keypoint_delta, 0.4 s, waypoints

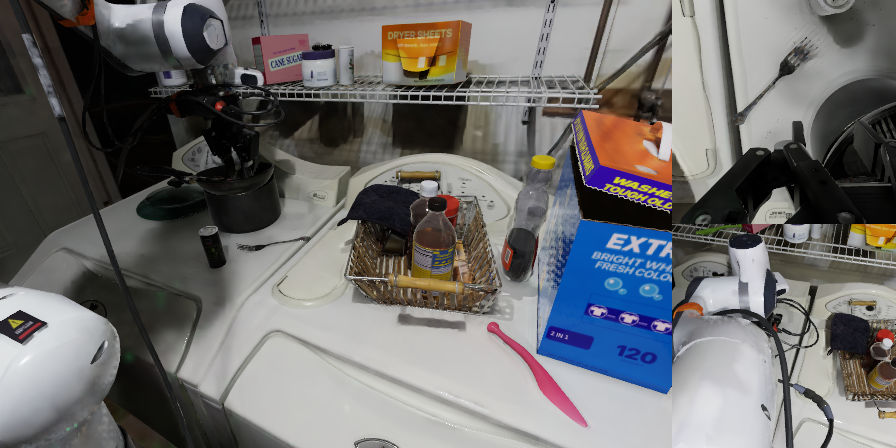R -230 281 726, 2 100 2, -88 1 47, 39. Camera 463, -3 51 86, 100 6 0

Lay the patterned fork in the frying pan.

R522575453467504489517497528
